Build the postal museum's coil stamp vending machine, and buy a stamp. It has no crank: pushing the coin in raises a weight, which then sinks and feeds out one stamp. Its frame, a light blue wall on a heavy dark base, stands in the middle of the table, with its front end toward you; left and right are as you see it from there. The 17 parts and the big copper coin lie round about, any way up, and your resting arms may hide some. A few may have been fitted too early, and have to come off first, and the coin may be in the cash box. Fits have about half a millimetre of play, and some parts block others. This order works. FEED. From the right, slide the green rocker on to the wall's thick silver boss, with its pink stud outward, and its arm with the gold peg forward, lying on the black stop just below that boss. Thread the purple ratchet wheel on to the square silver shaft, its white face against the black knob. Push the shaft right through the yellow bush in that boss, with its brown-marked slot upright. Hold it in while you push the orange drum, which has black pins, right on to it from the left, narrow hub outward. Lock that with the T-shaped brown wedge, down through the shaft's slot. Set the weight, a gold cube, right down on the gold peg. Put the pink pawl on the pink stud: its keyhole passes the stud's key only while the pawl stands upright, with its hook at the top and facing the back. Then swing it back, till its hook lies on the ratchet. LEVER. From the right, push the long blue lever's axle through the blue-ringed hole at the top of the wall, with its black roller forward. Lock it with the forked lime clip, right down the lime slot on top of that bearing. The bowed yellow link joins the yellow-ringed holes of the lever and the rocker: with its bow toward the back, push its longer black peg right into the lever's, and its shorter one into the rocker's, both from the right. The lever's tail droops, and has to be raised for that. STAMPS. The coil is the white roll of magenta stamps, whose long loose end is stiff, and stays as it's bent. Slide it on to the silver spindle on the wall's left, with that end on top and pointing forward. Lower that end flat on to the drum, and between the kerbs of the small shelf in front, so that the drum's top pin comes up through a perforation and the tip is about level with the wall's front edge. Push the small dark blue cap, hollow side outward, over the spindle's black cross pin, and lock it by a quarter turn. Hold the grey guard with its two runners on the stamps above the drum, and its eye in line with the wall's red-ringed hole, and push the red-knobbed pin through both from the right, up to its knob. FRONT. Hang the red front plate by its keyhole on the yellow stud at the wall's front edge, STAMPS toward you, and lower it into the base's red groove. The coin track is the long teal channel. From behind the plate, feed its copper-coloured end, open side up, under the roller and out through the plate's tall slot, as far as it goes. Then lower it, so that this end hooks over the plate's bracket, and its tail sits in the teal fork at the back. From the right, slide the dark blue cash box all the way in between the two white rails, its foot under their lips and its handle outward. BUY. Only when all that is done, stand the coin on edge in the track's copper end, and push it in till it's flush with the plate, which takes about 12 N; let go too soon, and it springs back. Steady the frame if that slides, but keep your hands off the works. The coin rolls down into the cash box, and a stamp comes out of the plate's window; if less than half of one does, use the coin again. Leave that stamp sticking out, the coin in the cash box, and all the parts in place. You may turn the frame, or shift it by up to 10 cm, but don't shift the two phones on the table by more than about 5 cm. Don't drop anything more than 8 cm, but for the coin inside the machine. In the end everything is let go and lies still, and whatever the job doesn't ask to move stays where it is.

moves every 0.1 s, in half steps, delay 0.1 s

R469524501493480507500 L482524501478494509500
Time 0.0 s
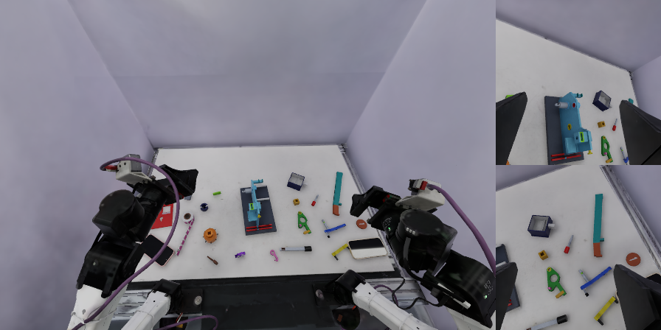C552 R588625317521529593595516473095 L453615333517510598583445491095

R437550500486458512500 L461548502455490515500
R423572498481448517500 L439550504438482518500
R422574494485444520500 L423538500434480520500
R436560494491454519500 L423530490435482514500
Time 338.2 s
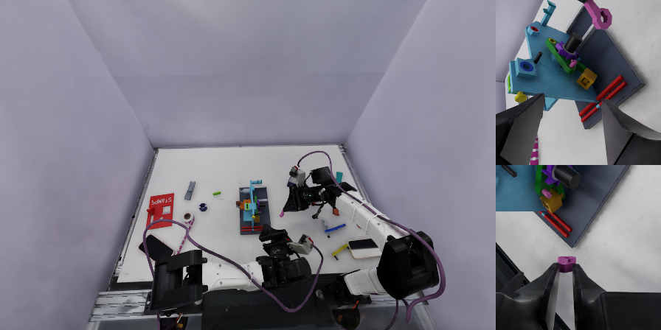C552 R536687340430568521566551555015 L522687318513530594554578468060

R458516520576414482490
R454514521576414484490
R450512520573414485490
R446510520573416487490
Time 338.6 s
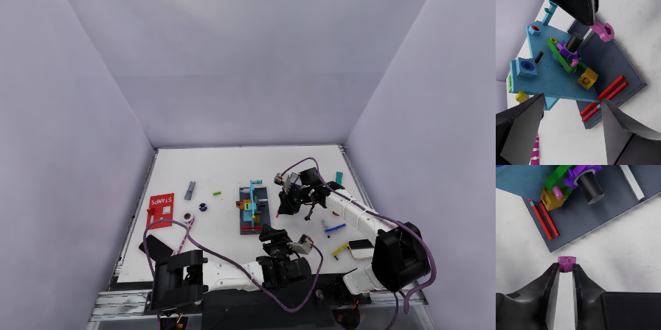C552 R530692340429569512539526588015 L522687318513530595554578468060

R444508519566424490490
R445506517560434493490
R439502513543452497490
R432496507531468499490
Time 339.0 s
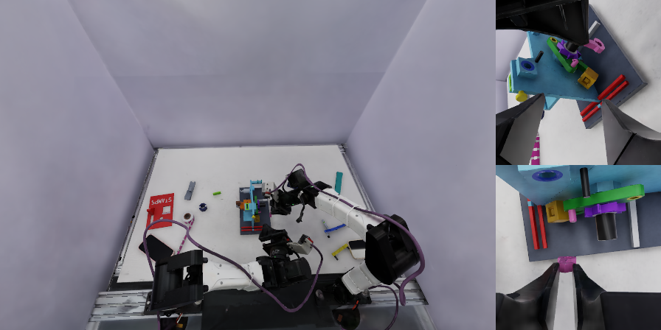C552 R522695340429570504506500600015 L522687318513530595553578468060

R448492508520482499490
R468490511514490500490
R489490517512496500490
R495490515510498500490
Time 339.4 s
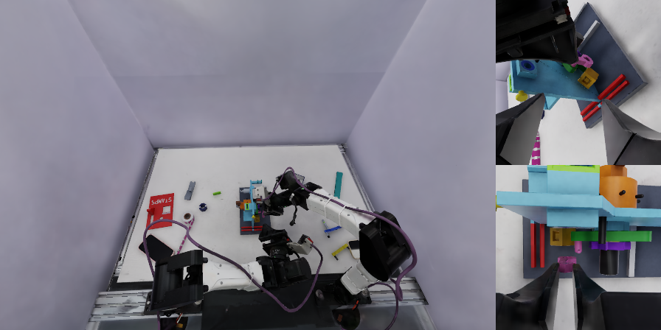C552 R515695339429570501495493600015 L522687318512530595553578468060

R496492514508498501490
R496490514508500501490
R496492514508500501490
R496494510
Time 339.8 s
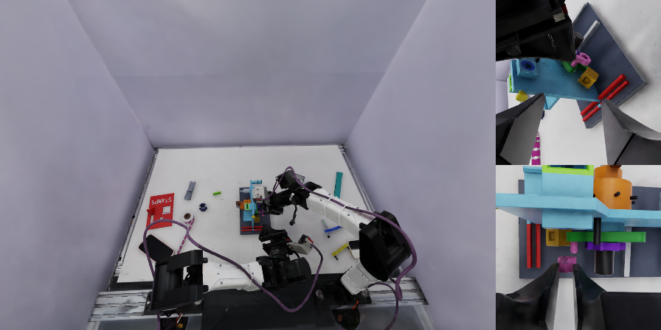C552 R515695340429570503495491599015 L522687318512530595553578468060

R499496506
hold
hold
hold
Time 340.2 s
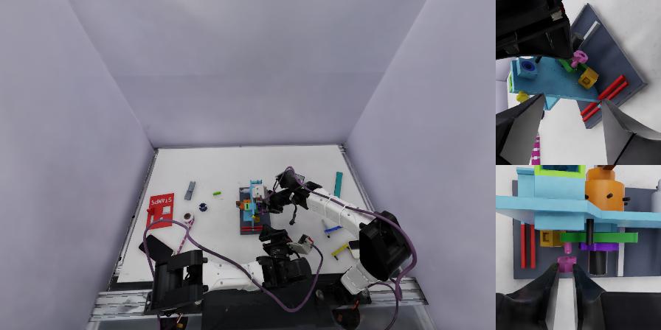C552 R514694341429570504495489599015 L522687318513530595553578468060

hold
R496498497
R494496499498500500490
R494496499
R494498499
R497504493
R500508490494500497490
R500508490
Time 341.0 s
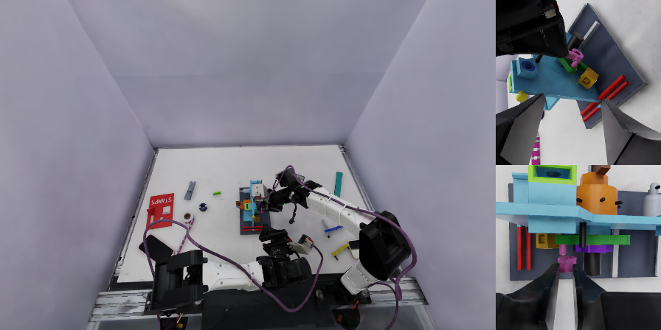C552 R514693342428569505495488599015 L522687318513530595553578468060

R500506490
R500506490
R499506492
R501504494
R501502496
hold
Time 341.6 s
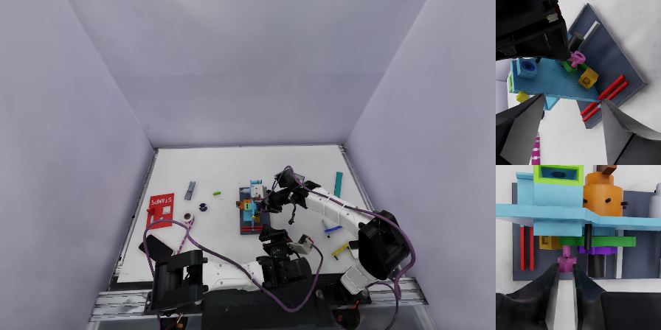C552 R514694342429570504494489599015 L522687318513530595553578468060

hold
hold
hold
hold
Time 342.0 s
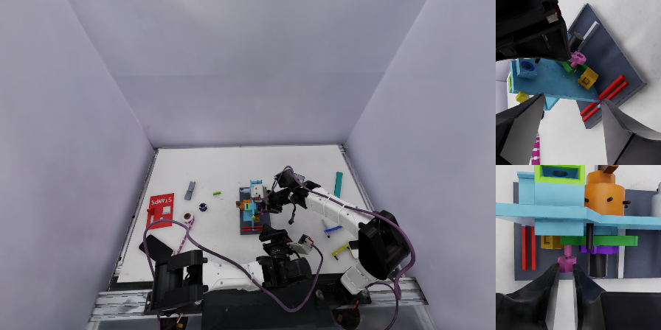C552 R514694341429570503495490599015 L522687318513530594553578468060

hold
R496498501
R496498501
R494498501
R494500499
R494502499
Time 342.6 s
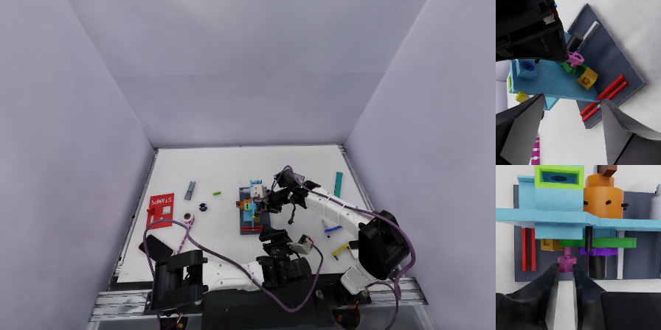C552 R513693341429570504495490599015 L522687318513530594553578468060

R494502499
R496500499
hold
hold
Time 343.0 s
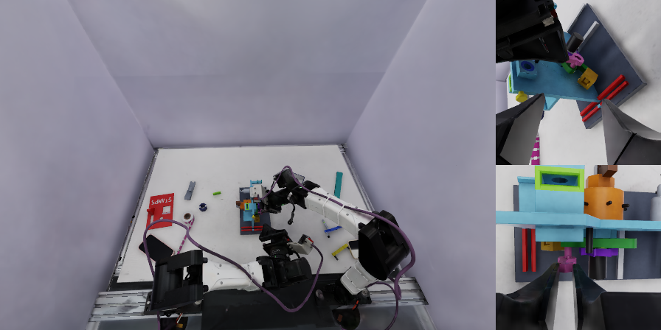C552 R513693341429571504495490599015 L522687318513530594553578468060

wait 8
R502500502500502500490
R506500503
R508500503
R510498504500500502490
R510498504
R510500504
R506498501
R506498501
R506498499
R504498499
R504500499
R504500499
R504500499
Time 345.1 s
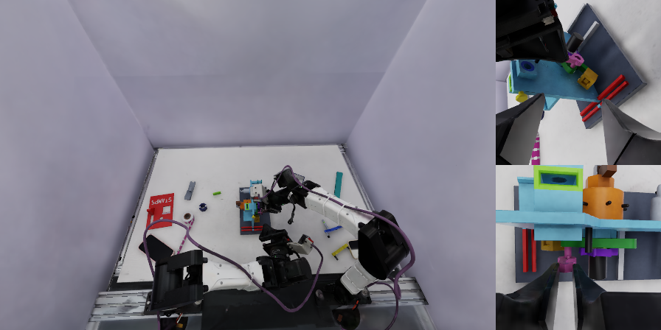C552 R513693341429570503495490599015 L522687318513530594553578468060

R504502499
R504502499
R502502498
R502502498
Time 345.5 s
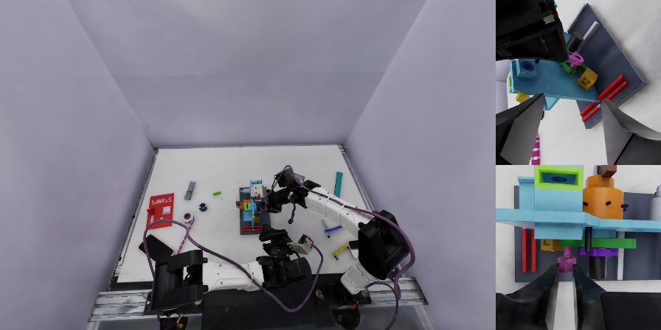C552 R513693341429570503495490599015 L522687318513530594553578468060

hold
R502502498
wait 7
R498498500
R494496499
R492496499
R490496498
R494496501
R493496503
R493496503
R493496503
R493496503
R493496503
R493496503
R495494503
R495494503
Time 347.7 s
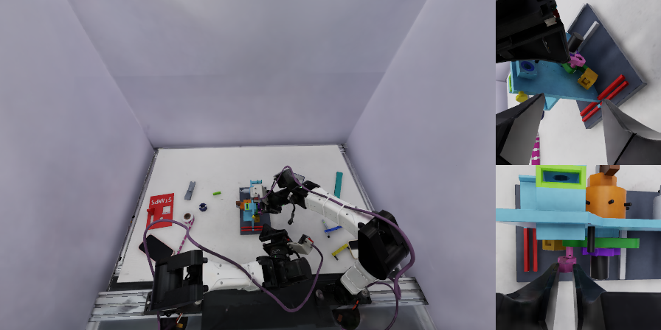C552 R513694341429571503495491599015 L522687318513530594553578468060

R495494503
R495494503
R495494503
R495494503
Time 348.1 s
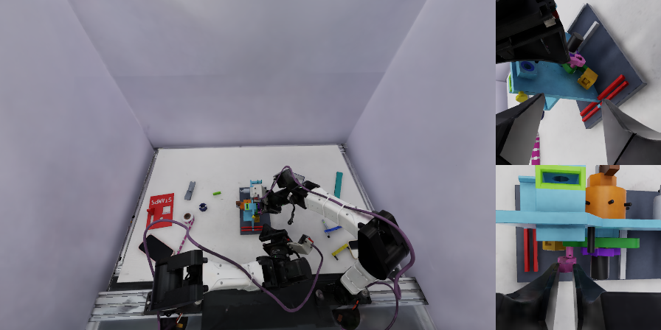C552 R513694341429571503496491599015 L522687318513530594553578468060

R497496504
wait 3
R504502501
R510506504
R510506504
R508506501
R506506499
R504506499
R506506499
R504506499
R504506499
R504506499
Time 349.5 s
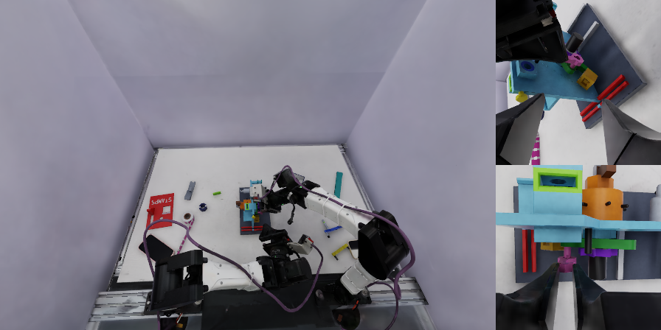C552 R513693341429571504496490599015 L522687318513530594553578468060

R504506499
R504506499
R504504499
R504504499
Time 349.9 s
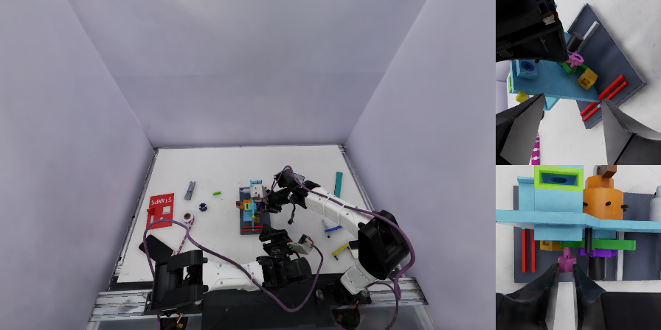C552 R513693341428570503495490599015 L522687318513530594553578468060

R502502498
R502502498
R502502498
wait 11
R498502498
R495502495
R493502495
R490502496
R492502499
R494502499
R494502499
R494502499
R494500499
R494500499
